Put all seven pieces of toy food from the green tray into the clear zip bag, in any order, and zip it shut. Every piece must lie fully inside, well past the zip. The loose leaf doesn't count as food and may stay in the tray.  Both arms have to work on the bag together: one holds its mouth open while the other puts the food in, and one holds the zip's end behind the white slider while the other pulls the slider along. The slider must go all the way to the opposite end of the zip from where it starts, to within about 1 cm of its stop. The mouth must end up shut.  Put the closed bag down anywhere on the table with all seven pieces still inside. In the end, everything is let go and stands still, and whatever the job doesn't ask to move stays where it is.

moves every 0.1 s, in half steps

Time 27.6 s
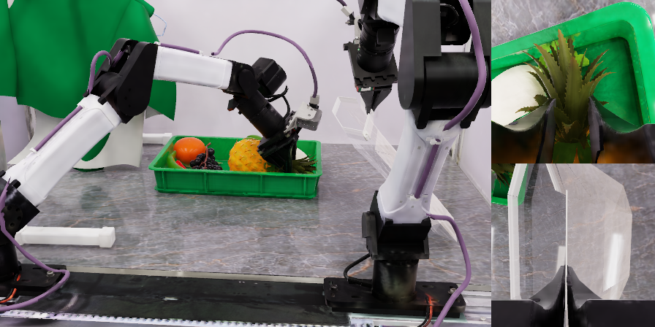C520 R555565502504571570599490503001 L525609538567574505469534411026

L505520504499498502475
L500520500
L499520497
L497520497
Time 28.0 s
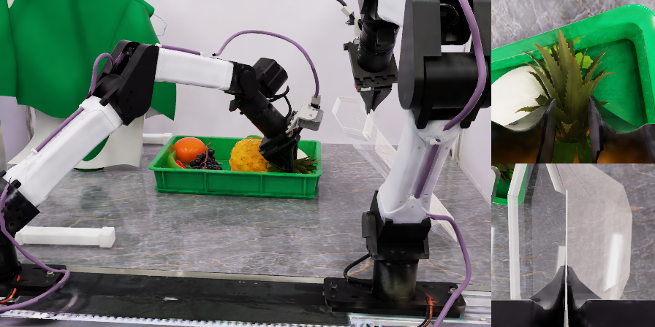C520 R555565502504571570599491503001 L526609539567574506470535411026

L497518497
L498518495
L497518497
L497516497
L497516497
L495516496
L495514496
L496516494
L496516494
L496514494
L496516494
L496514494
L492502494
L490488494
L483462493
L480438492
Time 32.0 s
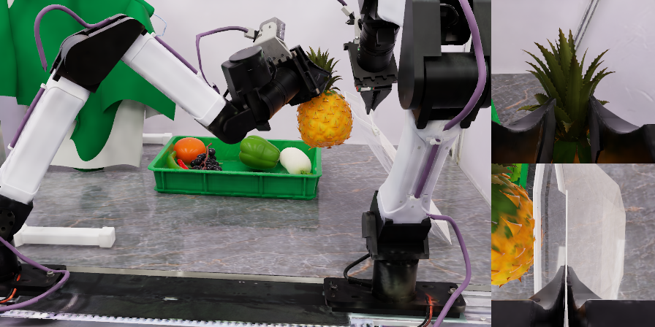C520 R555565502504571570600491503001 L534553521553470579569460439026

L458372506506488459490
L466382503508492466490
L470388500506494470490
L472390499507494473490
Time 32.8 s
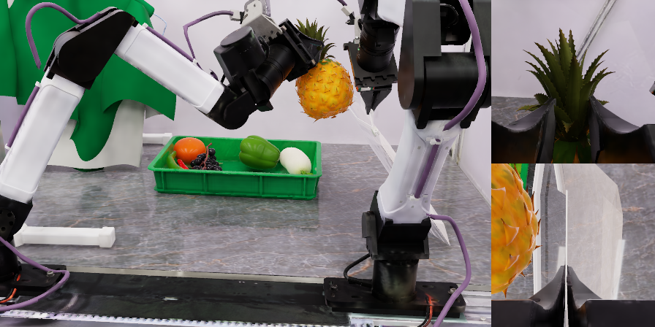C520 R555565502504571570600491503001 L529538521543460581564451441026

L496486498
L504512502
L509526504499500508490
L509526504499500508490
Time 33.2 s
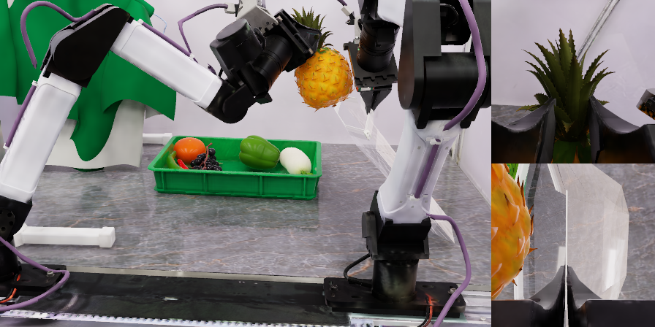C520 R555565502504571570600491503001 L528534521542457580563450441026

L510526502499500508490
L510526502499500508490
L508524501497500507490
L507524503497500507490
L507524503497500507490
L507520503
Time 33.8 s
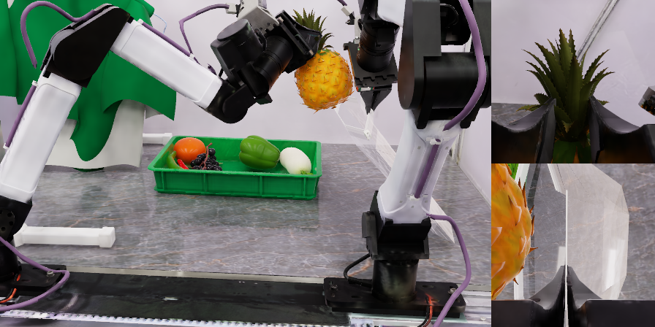C520 R555565502504571570600491503001 L529535521542458580563450441026

L506518502
L504514502
L502510501
L500504500
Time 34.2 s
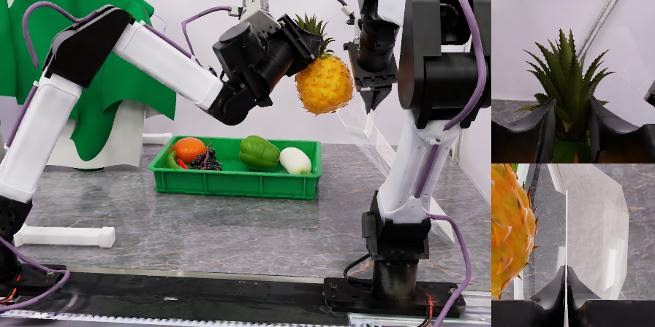C520 R555565502504571570600491503001 L529537521543460581564451441026

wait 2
L503514499
L507526499
L514546497
L518560494
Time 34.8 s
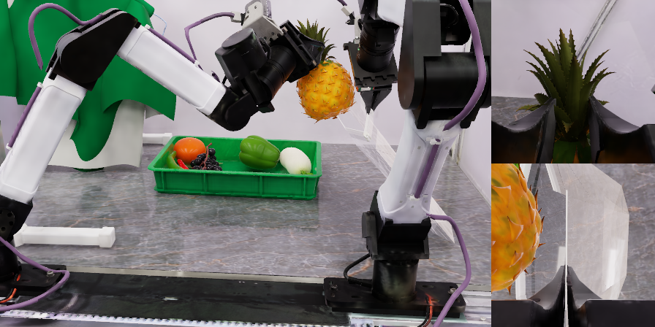C520 R555565502504571570600491503001 L531541522544461581565451441026

L516566492
L512566486
L511560483
L510558480502500494490
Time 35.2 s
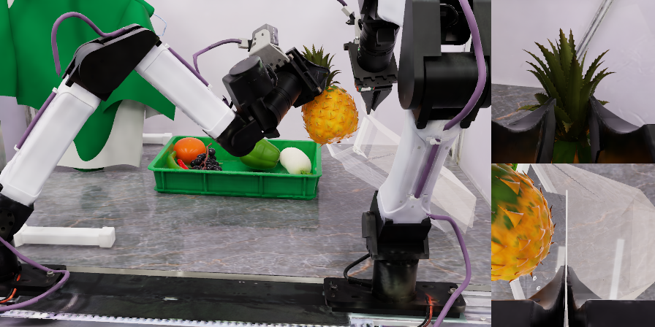C520 R555565502505571570599490503001 L534553521545462581565452441026

L516554483502500494490
L521554485504498495490
L534546490
L546532498504498495490
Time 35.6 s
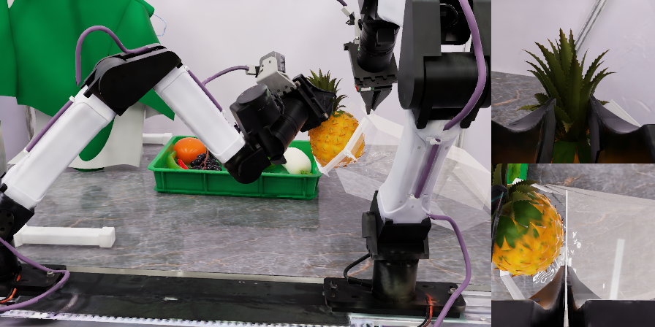C520 R555566502504571570600491503001 L538564520545461580564452440026

L545512501502496494490
L540502504502496496490
L523494503
L513490501
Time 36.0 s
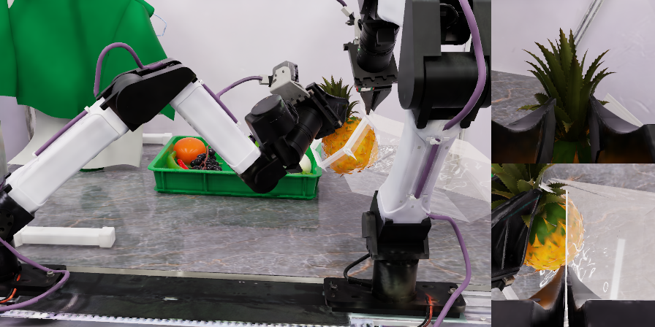C520 R555566502504571570600491503002 L543567520544460580563450440026

L505492498502498501530
L505492498502498501530
L505492498502498501528
L505492498
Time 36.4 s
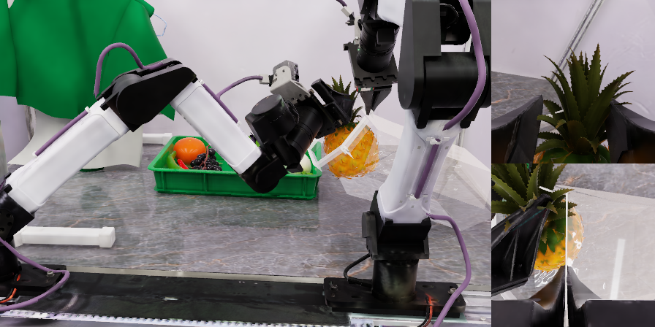C520 R555566502504571570600491503002 L544566520544459580563450440054

L505494498
L503500497
L503506499
L492506494
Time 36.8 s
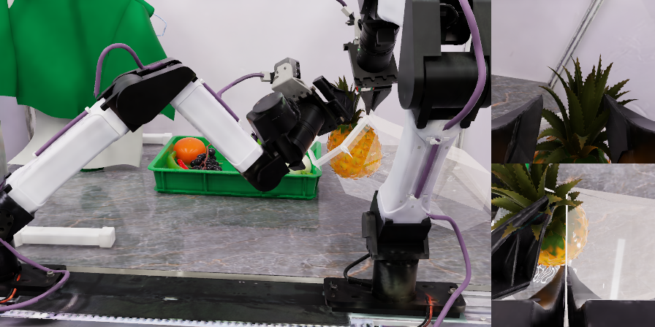C520 R555566502504571570600491503002 L544565520543458580563451440054

L478502491
L446496478
L418486464500500504500
L390472478509512519500
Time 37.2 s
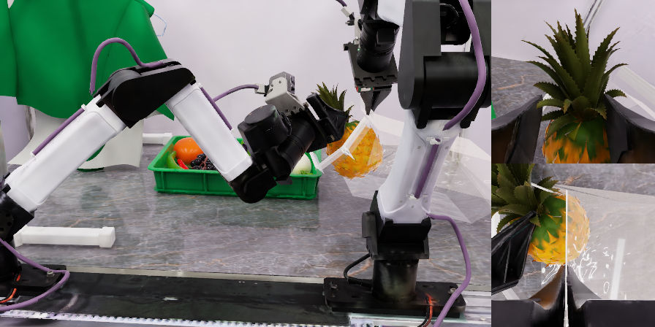C520 R555566502504571570600491503001 L538574517548466581568456442054

L378448497519522527500
R508494501501500507499 L386452524528534542500
R515488500500500515499 L397472550532540552500
R537472500500500537499 L417506559531546565510
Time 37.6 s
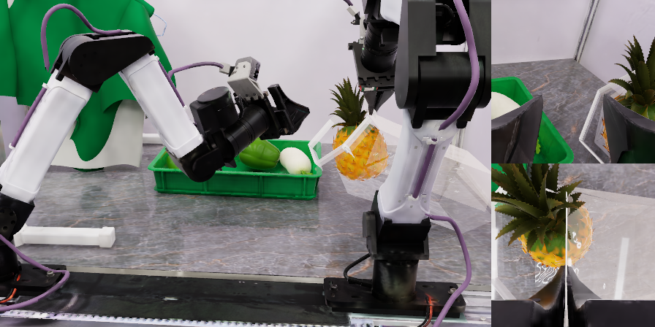C520 R558565501504572570600495500001 L520571523562471573569476432056

R548456498501496555499 L434538549529552575510
R553444498502490574499 L449550539529558581516
R544444494501482587499 L450552536528560583510
R532452492501476587499 L452554538526560584516
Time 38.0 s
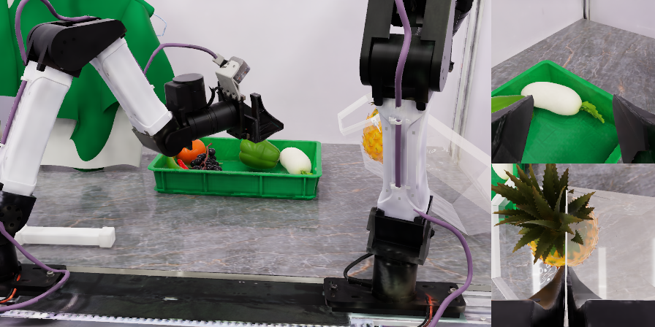C520 R575557502491569571597523490001 L510581535583493556556509418074

R522456488504472584499 L453546545526558582510
R504470484505472561499 L459534552530558580509
R490478483505474539499 L457534556530558580500
R469484485507476525499 L455550561526556582500
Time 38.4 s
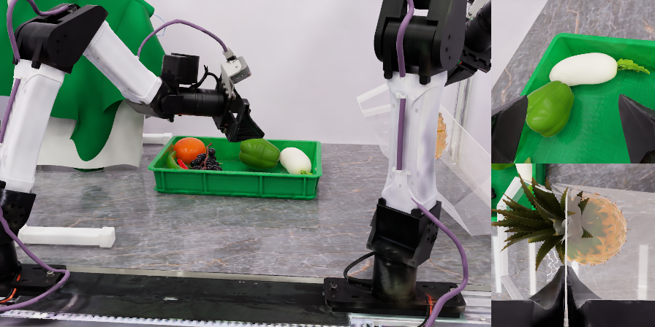C520 R585554502472565571589545494001 L504583548591519538528539412083

R462486488506480518499 L453576565520554586500
R466496492503486508499 L454604563513550588500
R470502494502490501499 L453620556506546585500
R472516495502490479499 L456604532499538569500
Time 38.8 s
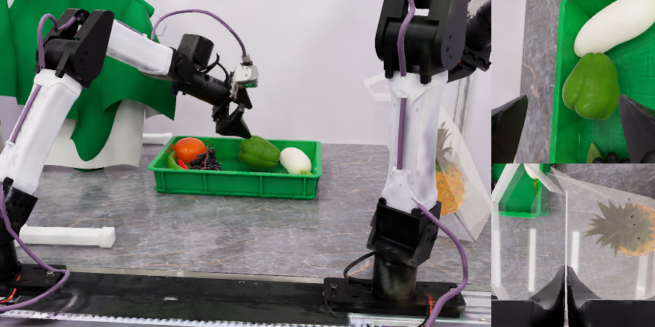C520 R584554501470564571590544498002 L502591564584548525492556417083

R473530493502492460499 L460580512496530552500
R443528491501492457499 L463552491492518534500
R424518496503496462499 L469526487493510521500
R413510501502500475499 L472512488494504510500
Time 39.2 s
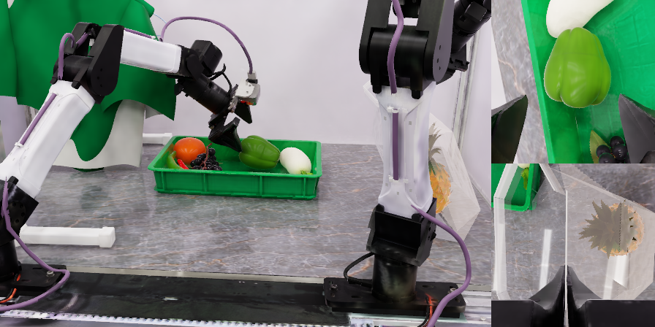C520 R574556500479568570597525504002 L499599564576563516474552419083

R409510505499504487499 L480502496496500505500
R411510506499508493499 L484498502
R413512507497510497499 L485496505
R431514504497512497499 L487494505
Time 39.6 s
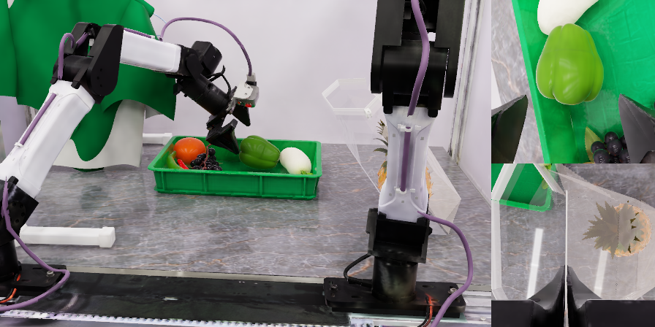C520 R560556501481569570598519508002 L498600563575564514472551419083

R451510503496512498499 L490494504
R480512502498514499499 L495492502
R495514502497512501499 L501492498
R500514500497508501499 L503492497
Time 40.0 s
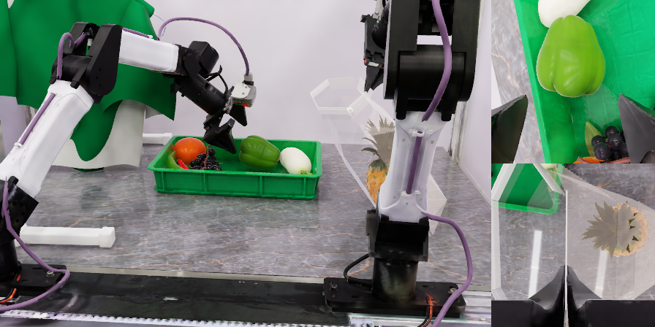C520 R554556502485569571598518503002 L496600564575565515473550418083

R499512497 L503492497
R495512496 L503492497
R494512498 L503492497
R494512498 L503492497
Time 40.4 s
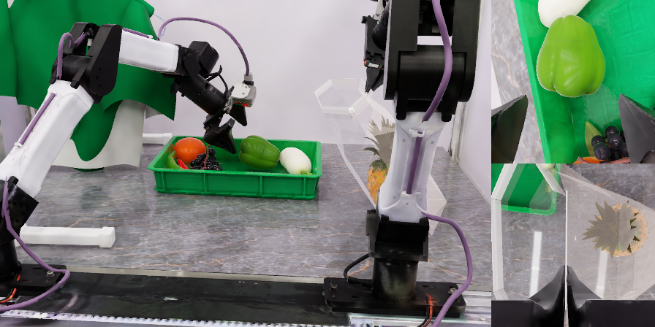C520 R554556502486569571598518502002 L496600564575565515473550418083

R495508496 L503494497
R497504497 L503492497
L503494497
L503494497
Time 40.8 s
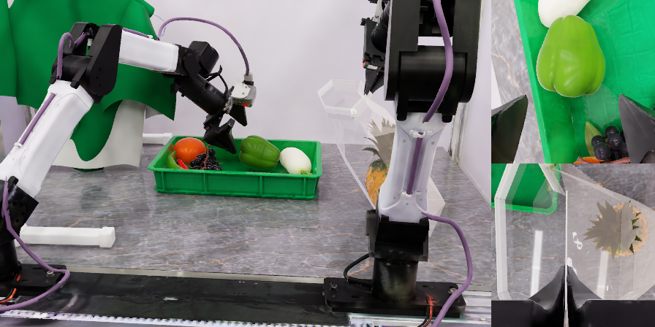C520 R554557501486570570598518502002 L496600564575565515473550418083

L503494497
L501494498
L501494498
L501494498
L501494498
L501494498
L501496498
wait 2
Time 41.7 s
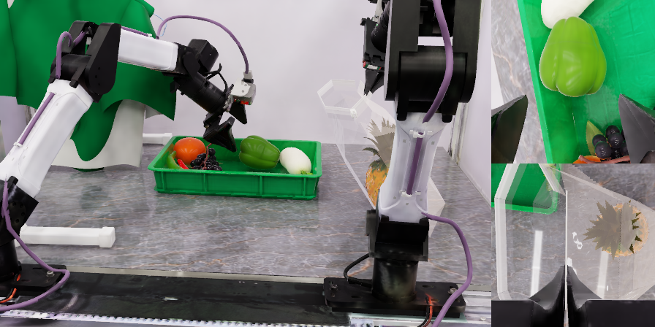C520 R554557501486570570598518502002 L497599564575564515473551418083

hold
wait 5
R492504499 L507510503
R483506499 L515518506501502498500
R474510500 L529536514502504496500
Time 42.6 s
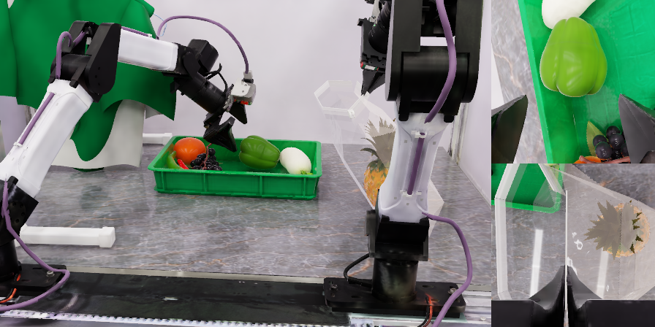C520 R551557501485570570598518504002 L497598564576563516474551418083

R472512499 L544554520502506496500
R473512502 L549566523
R474510506503508499499 L549576518
R479508509503508499499 L544576510
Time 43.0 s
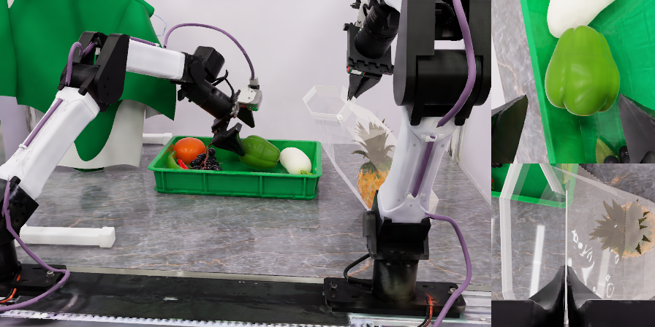C520 R545559500483571569598518506002 L502603567577562515473553420083

R483508510503510499499 L541566511
R494504510503510499499 L538554514
R502502512503510499499 L531552513
R507500509504508502499 L522552505
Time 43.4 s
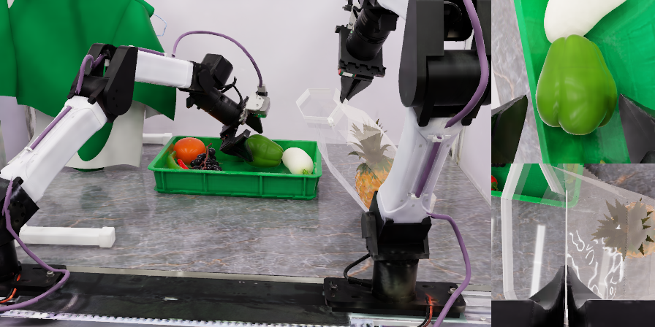C520 R543560500483571569598518505001 L506607569578561515473554420084

R509500510504508500499 L514546504
R507500509503506499499 L508540501498500506460
R507500509503506499499 L506536500498500504460
R507498509 L507536503498500504460
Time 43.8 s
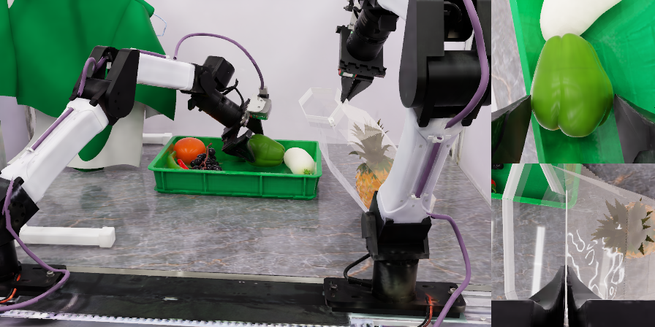C520 R543560500485571569598518503001 L507608569578561514473553420074

R505498509 L507536503498500504460
R503500508 L506534502498500504460
R502500505 L503532499498500506460
R502500505 L497532497498498506490
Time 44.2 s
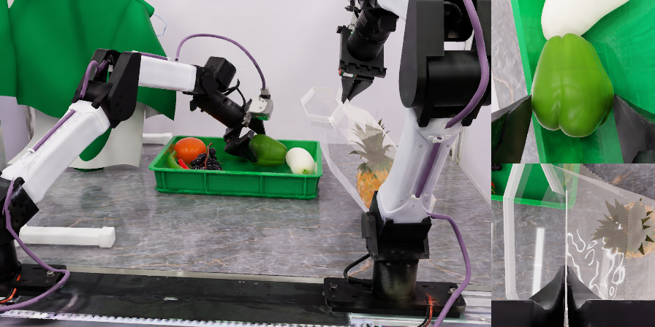C520 R543560501486571569598518502001 L508608570579560514473554420073

R500498504 L496532498498498506490
R500498504 L494532498496498505490
L493530497495498507490
L491530496495498507490
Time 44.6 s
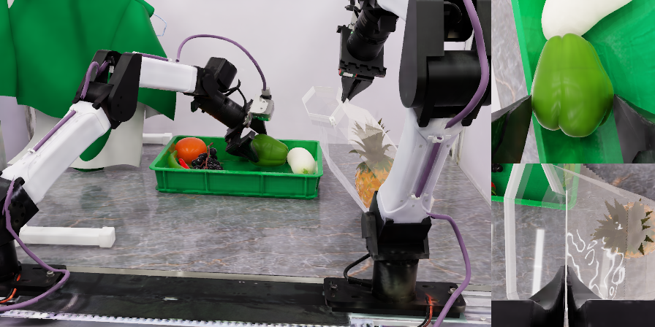C520 R544560501486570570598518502001 L509608570579560515473555421073

L492530494495498507490
L492528494495498507490
L492528494495498507490
L492528494495498507490
L492526494493498506490
L492526494493498506490
L492526492493498506490
L492526492493498506490
L492526492493498506490
L492526494493498506490
L492526494493498506490
R504490500 L489514489493498506490
R512480498 L486500486493498506490
R518468499 L480476481493498506490
R521456496 L474452474493498506490
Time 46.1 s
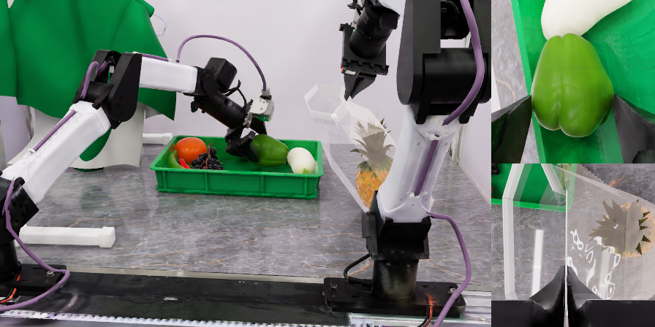C520 R546559502487570570599517500002 L509608570579559515473555421073

R518456492 L471428466493498506490
R514460488 L467402465496500505490
R506476485497494503499 L466392466
R500488485497494503499 L472382469
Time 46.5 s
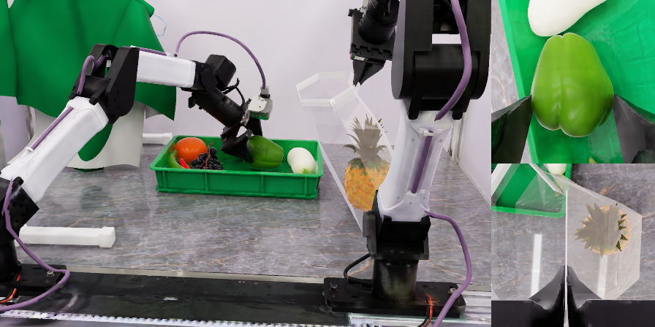C520 R549553503488569572599517500002 L506608567576564513472551419073

R494496484497494503499 L481384479
R493496486497494503499 L486386488508502492490
R495496487497496503499 L492386494511502489490
R495496487497496503499 L494386498512502488490
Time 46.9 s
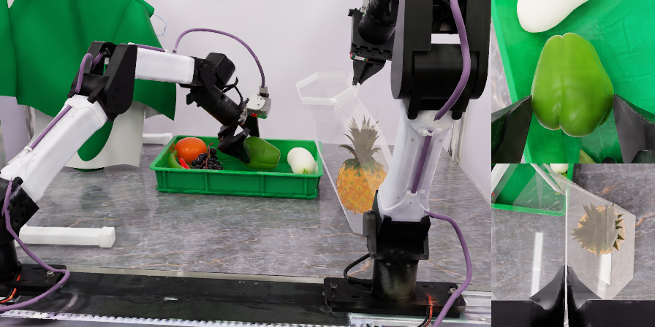C520 R548553502486569571598518502001 L504608564573567511470546417073

R496496488 L496386498512502488490
R498494490 L496386498512502488490
R498496495 L500388500514502486490
R499496497 L505390504515502485490
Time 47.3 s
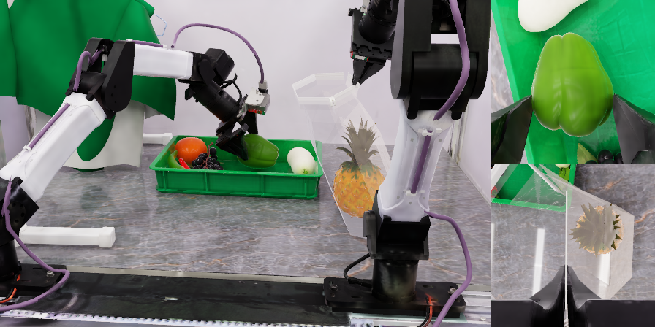C520 R548553501485570570598518502001 L503603563573567511470546416072

L508406506514502486490
L508434506511502489490
L509470504505502493490
L507492505
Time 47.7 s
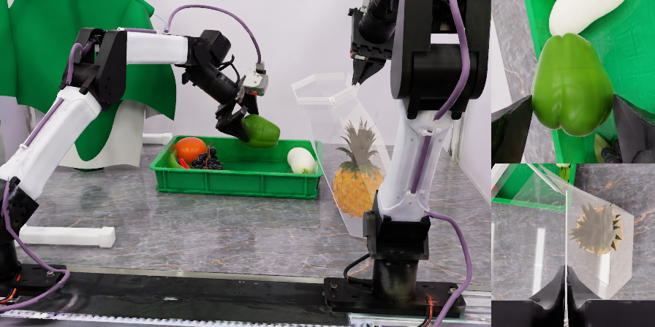C520 R548553501485570570598519503001 L504594563576564513472551419072

L507498505
L504502506
L503508503
L501514503
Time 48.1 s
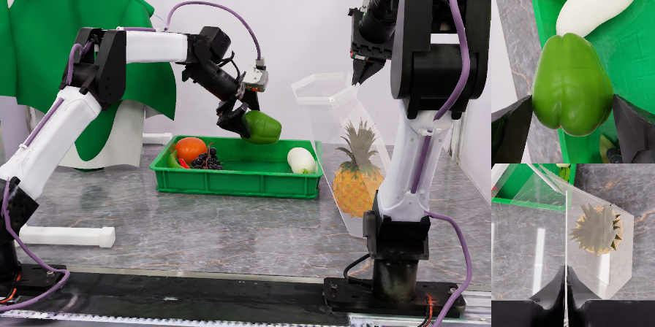C520 R548553501485570570598519503001 L504591564577562514472553420072

L499516502
L499518502
L499518502
L499516502
L499516502
L499516502
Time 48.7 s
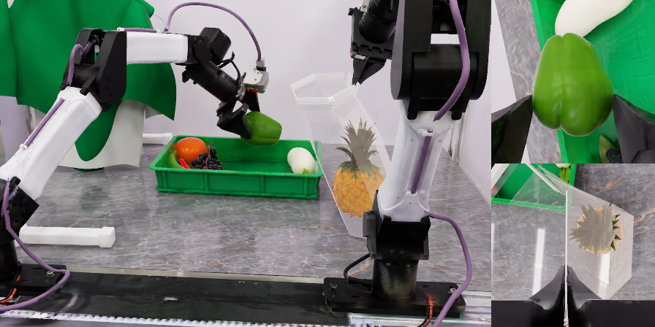C520 R548553501485570570598519503001 L504592564577562514472552420072

L499510502
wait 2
L499496502
L499496502
L499486493500496500490
L495474485497494501490
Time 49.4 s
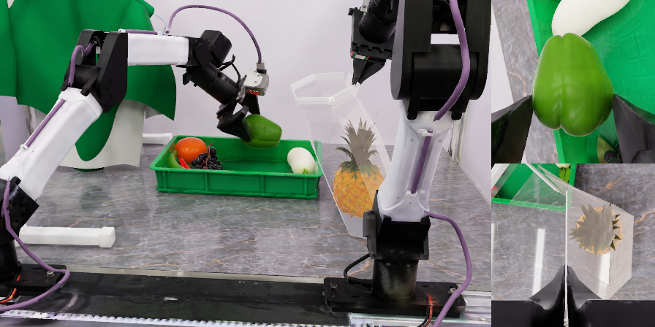C520 R548553501485570570598519503001 L505593564577563513472552419072

L491444464491482501490
L483414441485474505490
L477376419481460505490
L486336403484454502490
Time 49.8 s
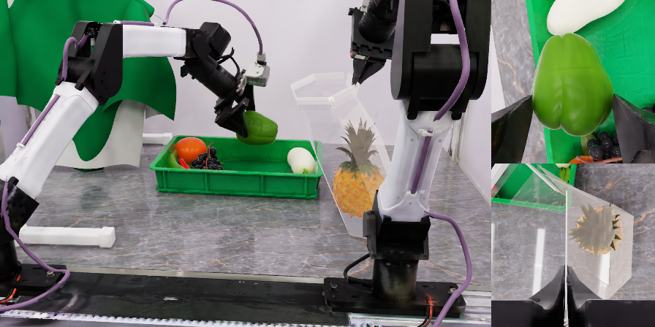C520 R548553501485570570598519503001 L502590560574565516478545413072

L489330387481446499490
L485346379477442499490
L480374381471436497490
L477396384467432495490
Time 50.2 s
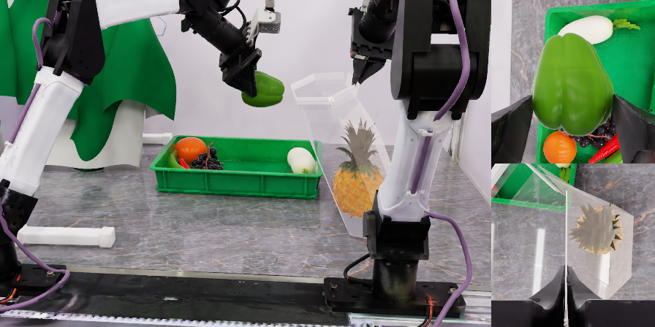C520 R548553501485570570598519503001 L505563545573563527499541409072

L478406387467428491490
L479402383469428487490
L487394380472428480490
L490386379477428473490
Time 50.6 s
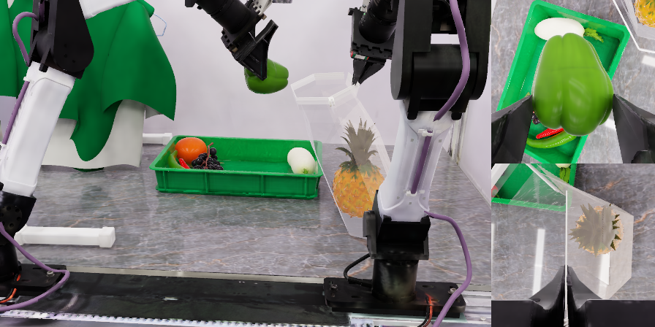C520 R548553501485570570598519503001 L507552528567565537526526407072

L499386376481428468490
L506390377482430464490
L524420384486438466490
L539452395487446469490
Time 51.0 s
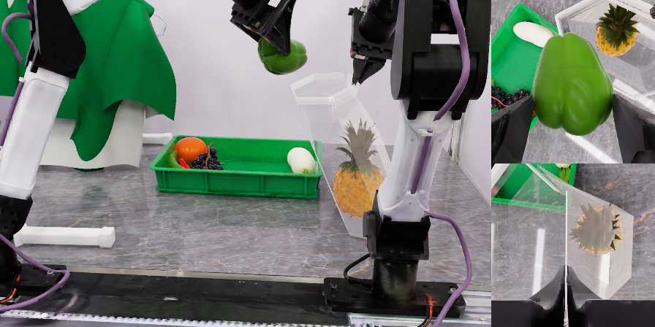C520 R548553501485570570598519503001 L514538507566559547551511415072

L546492437491456479490
L551512476496466488490
L559528509501474492490
L568546524503478497490
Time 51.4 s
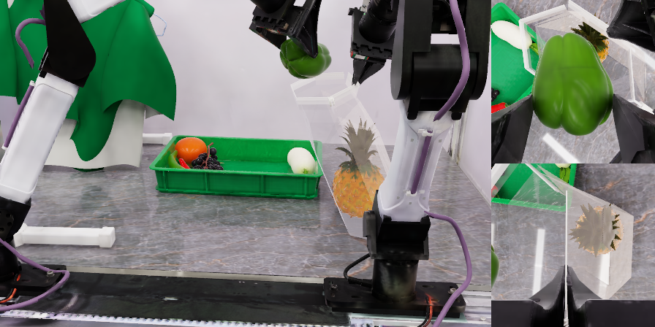C520 R548553501485570570598519503001 L524539497564556552561503421071

L558544517503484499490
L549524512505486498490
L526500504506490496490
L508484501506490496490
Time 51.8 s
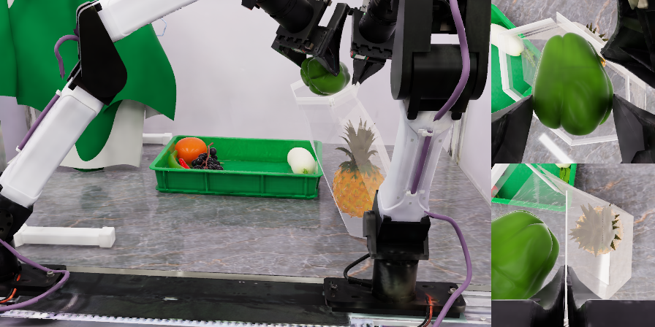C520 R548553501485570570598519503001 L533545499563556553564502423071

L491488501506490500490
L488490502506490500490
L490500502506492502490
L491502501505492504490
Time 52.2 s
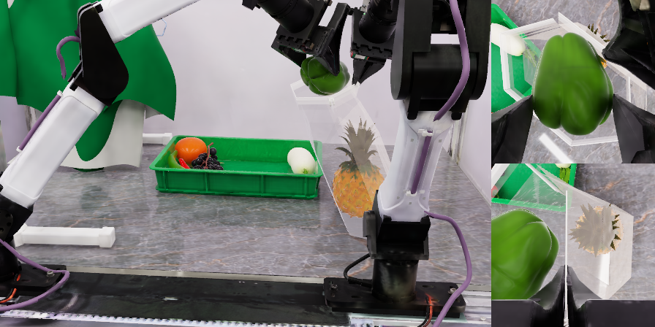C520 R548553501485570570598519503001 L533546499561557555565503424071

L492490499504494500490
L492474499504496495490
L491476501504496495490
L493478501502498494490
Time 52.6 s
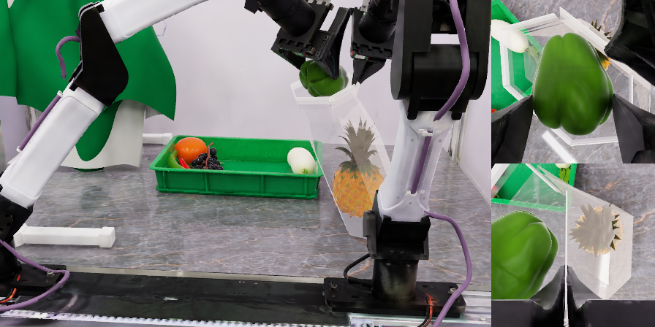C520 R548553501485570570598518503002 L532547499560557557566505425071

L493478501
L496484498
L500494500
L502506501
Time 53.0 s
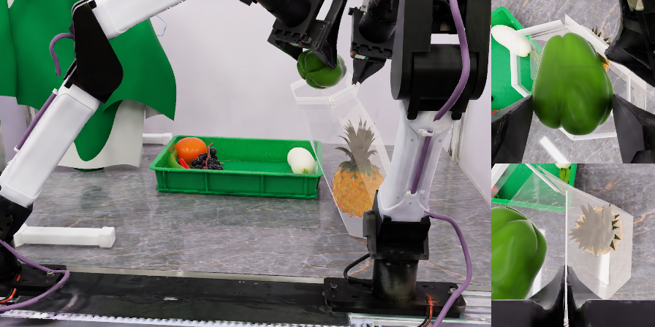C520 R548553501485570570598518503002 L531542499561554558567504426071

L504514502
L504514502
L504510502
L504506502
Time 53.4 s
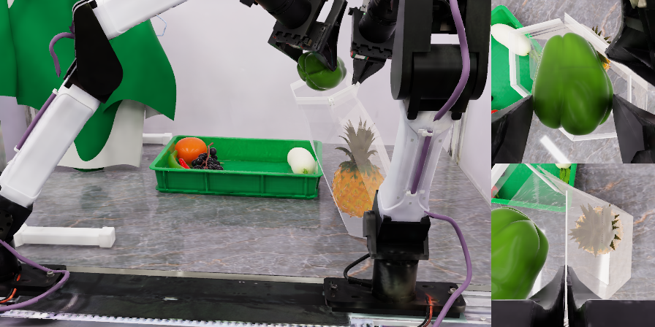C520 R548553501485570570598518503002 L531543499561555558567504426071

L502506501
L502520501
L502532501
L502558501
L506556502
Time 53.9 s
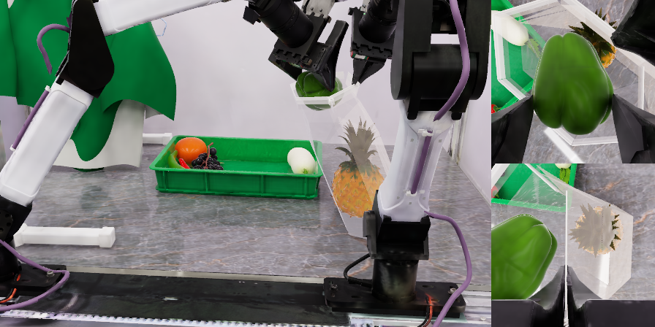C520 R548553501485570570598519503002 L531554499557560556566507425071

L508534506503502488490
L513510510504502484490
R501504498 L512492507505502487490
R501504498 L506486507504500491490
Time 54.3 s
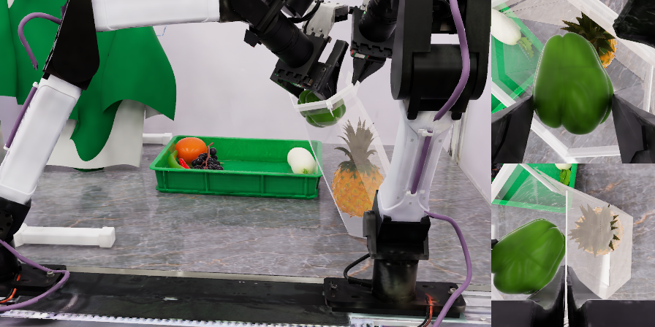C520 R548552501485569570598519503002 L532560499559558556566505425070

R501504498 L501480507503500493515
R501504498 L498480506502500494515
R501504498 L496482505502500494514
R498504499 L497482503
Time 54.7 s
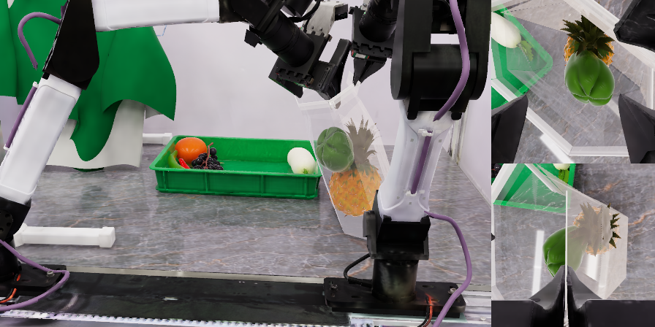C520 R548552501486570570598518502002 L533559499560556557566504425083

R498504499 L497486503
R498504499 L496492500
R498504499 L495500502
R498504499 L496492500
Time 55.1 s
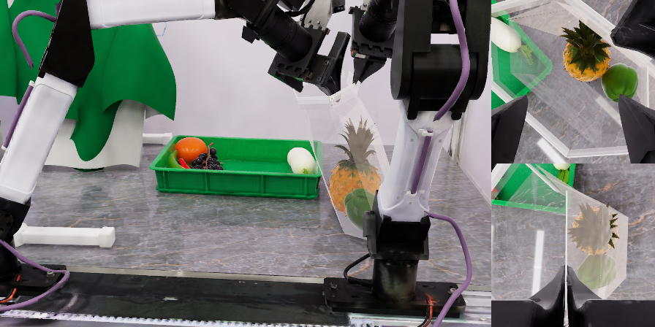C520 R548552501486569570598518502002 L532557499562554557566503425083

R498504499 L496482498
R498504499 L488452502501502507500
R498504499 L482426506501504509500
R498504499 L454464537506518528500
